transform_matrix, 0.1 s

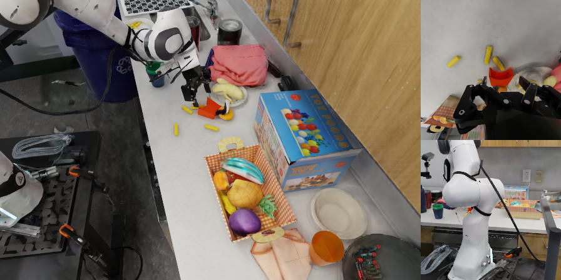R 607 322 49, 27 -22 -94, 60 80 -1, 89. Camera 539 -469 800, 8 62 -78, 99 -12 0
matrix: -0.756 0.597 0.268 0.607 0.557 0.802 -0.216 0.322 -0.343 -0.014 -0.939 0.049; gripper: 0.089

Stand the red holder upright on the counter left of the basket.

matrix: -0.750 0.597 0.285 0.608 0.558 0.802 -0.211 0.318 -0.355 0.000 -0.935 0.039; gripper: 0.088
